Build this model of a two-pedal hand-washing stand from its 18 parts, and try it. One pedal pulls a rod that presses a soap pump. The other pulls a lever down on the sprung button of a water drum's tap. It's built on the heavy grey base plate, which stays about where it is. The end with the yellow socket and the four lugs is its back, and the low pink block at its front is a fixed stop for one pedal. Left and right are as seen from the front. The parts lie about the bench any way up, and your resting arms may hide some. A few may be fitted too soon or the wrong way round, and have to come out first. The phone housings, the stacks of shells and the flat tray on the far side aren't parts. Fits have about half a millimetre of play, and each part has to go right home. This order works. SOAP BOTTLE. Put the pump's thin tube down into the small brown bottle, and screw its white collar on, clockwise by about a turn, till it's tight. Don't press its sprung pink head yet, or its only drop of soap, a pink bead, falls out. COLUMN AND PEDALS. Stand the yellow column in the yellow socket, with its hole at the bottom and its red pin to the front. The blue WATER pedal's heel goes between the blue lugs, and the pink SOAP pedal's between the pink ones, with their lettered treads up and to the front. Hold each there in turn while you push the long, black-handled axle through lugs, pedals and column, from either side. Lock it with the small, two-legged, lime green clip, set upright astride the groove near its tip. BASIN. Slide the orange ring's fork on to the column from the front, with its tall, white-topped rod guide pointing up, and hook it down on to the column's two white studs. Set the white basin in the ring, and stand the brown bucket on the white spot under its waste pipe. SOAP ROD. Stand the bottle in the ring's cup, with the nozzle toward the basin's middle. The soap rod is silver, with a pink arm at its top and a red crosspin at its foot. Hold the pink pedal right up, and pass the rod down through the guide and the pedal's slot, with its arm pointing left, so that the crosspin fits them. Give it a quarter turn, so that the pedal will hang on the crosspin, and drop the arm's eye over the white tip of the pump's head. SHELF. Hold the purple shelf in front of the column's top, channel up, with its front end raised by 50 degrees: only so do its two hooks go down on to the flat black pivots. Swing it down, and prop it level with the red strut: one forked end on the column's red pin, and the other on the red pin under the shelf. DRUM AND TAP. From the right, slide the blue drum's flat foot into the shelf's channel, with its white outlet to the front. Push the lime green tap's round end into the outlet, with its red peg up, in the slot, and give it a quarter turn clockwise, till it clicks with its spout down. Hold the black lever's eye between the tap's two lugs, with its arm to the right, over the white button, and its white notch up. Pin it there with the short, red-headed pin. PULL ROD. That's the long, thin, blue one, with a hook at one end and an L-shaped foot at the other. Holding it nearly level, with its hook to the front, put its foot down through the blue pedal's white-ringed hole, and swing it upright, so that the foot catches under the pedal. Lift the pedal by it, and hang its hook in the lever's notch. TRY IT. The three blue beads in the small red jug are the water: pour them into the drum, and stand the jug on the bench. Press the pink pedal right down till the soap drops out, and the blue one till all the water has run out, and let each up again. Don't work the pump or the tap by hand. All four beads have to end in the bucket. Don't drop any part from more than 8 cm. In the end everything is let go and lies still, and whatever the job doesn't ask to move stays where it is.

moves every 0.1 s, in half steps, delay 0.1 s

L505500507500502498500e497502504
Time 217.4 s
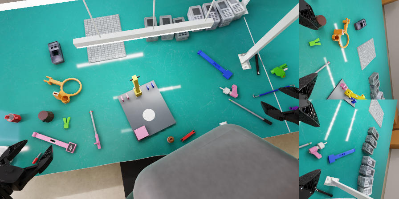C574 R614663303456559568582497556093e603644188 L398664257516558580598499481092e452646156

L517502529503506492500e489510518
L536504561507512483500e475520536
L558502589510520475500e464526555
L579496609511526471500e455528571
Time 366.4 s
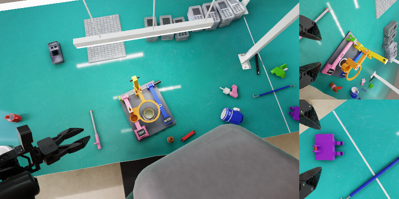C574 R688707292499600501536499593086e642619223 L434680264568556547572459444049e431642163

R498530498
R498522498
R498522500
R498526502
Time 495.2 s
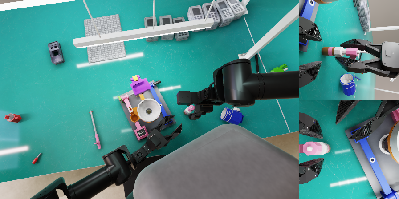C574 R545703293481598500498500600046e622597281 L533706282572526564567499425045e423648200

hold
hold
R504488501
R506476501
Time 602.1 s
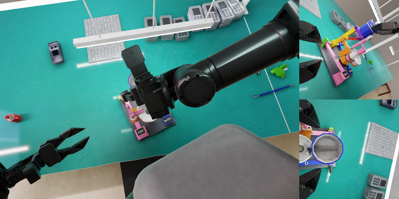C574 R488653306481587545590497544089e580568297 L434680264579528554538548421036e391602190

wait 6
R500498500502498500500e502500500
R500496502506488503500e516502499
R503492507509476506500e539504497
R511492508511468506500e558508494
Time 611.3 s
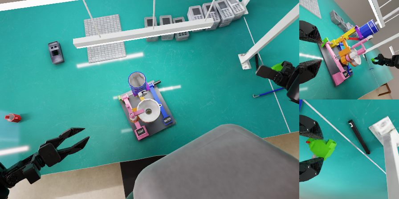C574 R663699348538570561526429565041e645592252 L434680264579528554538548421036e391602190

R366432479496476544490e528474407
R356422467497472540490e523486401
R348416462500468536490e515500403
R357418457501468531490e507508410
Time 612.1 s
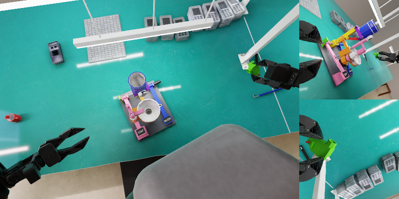C574 R615674334483579559527446580041e651589220 L434680264579528554538548421036e391602190

R494496497
hold
R496500499
R496500499
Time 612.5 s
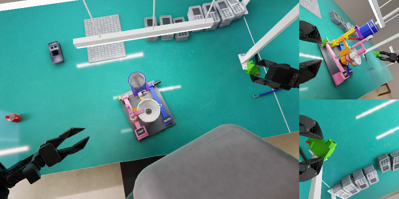C574 R612672333480578560526446580041e651590218 L434680264579528554538548421036e391602190

R496500497
R496500497
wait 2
R491496503500496500490e501498506
R468490511500486500490e501496520
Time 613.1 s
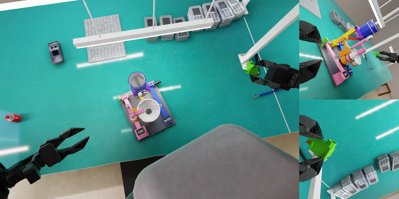C574 R611672333479578560526446580041e651590219 L434680264579528554538548421036e391602190

R434484519500474498490e501494541
R403476524501460496490e500492559
R373472519501446494490e497488575
R353470507501436492490e491488588
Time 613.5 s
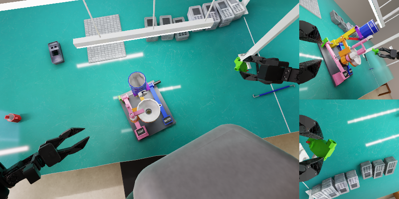C574 R595668336467578553506445584041e650588228 L434680264579528554538548421036e391602190

R334474488502426490490e483488601
R323476467502420488490e473490611
R325482443501414484490e462494617
R331488422501406480490e449500621
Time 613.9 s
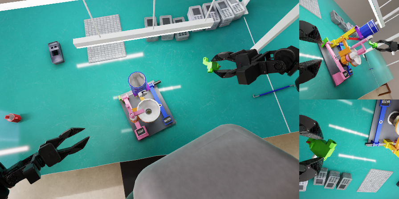C574 R564663333451580534463446576041e648586245 L434680264579528554538548421036e391602190

R349490409506404477490e435500621
R370494405510404477490e423504615
R391498400514402476490e413510607
R412500410519406475490e402516599
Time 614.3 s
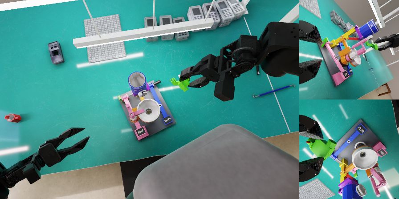C574 R530662310455589497412456521041e632587272 L434680264579528554538548421036e391602190

R422500422522410477490e396518588
R432498437525414482490e392520575
R439496455529420485490e392522561
R440492469532428489490e395522547
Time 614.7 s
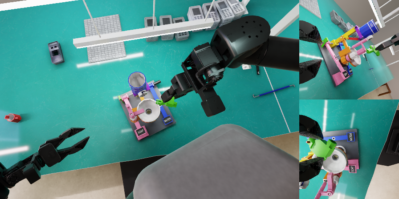C574 R516662294476596490415474455041e611590289 L434680264579528554538548421036e391602190

R439488477532436493490e400520536
R440486486529446495490e408520527
R444486492527456499490e420516517
R452486494520464499490e437514510
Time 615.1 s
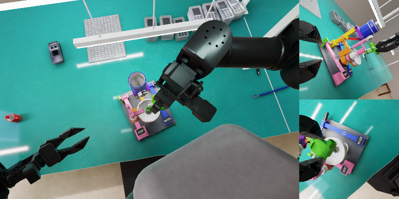C574 R505660290483599503443493418041e592594296 L434680264579528554538548421036e391602190

R464488498516474501490e452510506
R476492500510488502490e473506503
R490498500e490502500
hold
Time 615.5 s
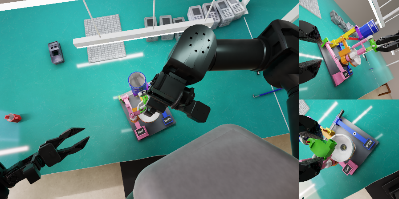C574 R499658289482598510457501410041e584596298 L434680264579528554538548421036e391602190

hold
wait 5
R499500506
R496500511
R494500511
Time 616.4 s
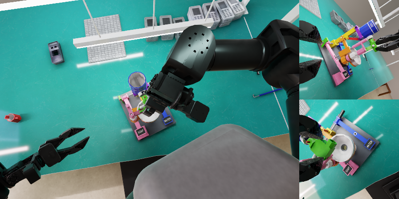C574 R498658289482598510457501410041e583596298 L434680264579528554538548421036e391602190

R494498509
R496498510e500482502
R496498511e500482502
R498498514500498500490
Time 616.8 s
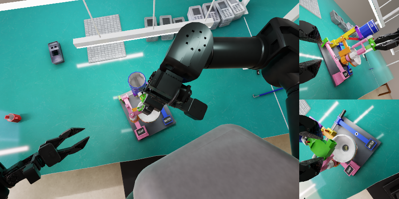C574 R497658291482598510457501410041e582595298 L434680264579528554538548421036e391602190

R498500510
R496498510
R497498508
R497500508
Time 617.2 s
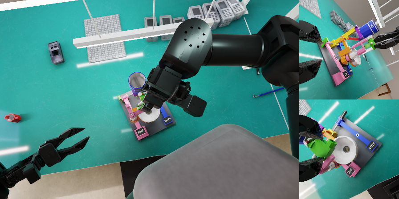C574 R496658292482598509458500409041e581594298 L434680264579528554538548421036e391602190

R496500510
R496500510
R498500510
R498500510
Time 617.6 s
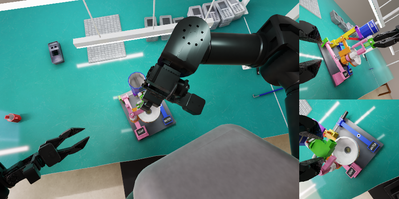C574 R496658294481598509458500409041e581594298 L434680264579528554538548421036e391602190

R498500510
R499500508
R501500508
R501500508
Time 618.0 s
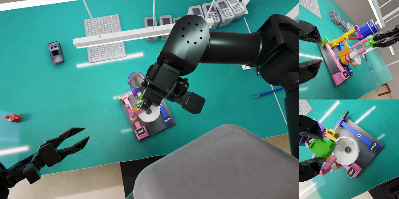C574 R495658294481598508458500409041e581595298 L434680264579528554538548421036e391602190

R501500508
R501500508
R501500508
R501500506
R501500506
R501500506
R501500506
R501500506
R501500506
R501500506
R499500504495504515490
R496502499489508529490
R500502500491508519490
R500500502491502519490
R500500502487500528490
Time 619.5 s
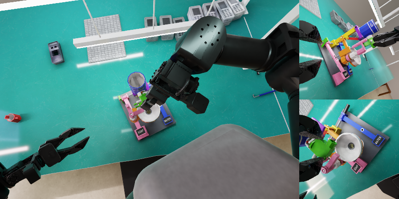C574 R495658294468595503456489411041e589601296 L434680264579528554538548421036e391602190

R502502502484502534490
R502502502484502534490
R500500502484502534490
R500500502484502532490
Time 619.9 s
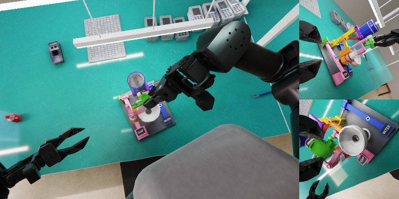C574 R494658293447585493462469413041e600612289 L434680264579528554538548421036e391602190

R500500502484502534490e551544454
R499500504484504534490e553534452
R501500504484504532490
R502500502484502532490
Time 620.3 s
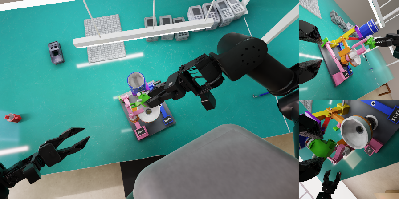C574 R494658293429568484471451418041e609621280 L434680264579528554538548421036e391602190

R500500502484502534490
R500500502484502534490
R500502502484502532490
R500502502484502532490
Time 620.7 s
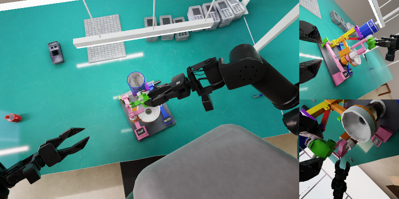C574 R494658293415547477485436424041e616628270 L434680264579528554538548421036e391602190

R500500502484502532490
R500502502484502532490e513514470
R500502502484502534490
R500502502484500534490
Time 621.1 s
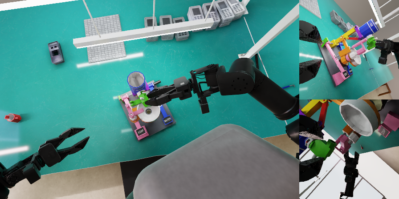C574 R494658293406523474501427432041e618632263 L434680264579528554538548421036e391602190

R498502500484500532490
R498500502482502531490
R498500500482502533490
R498502500484500534490
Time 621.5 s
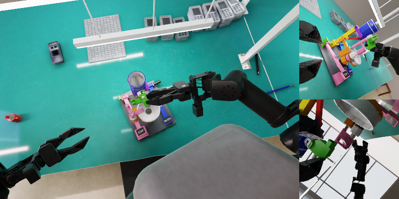C574 R494658293404496473520422441041e616637258 L434680264579528554538548421036e391602190

R498502500491500519490
hold
hold
hold
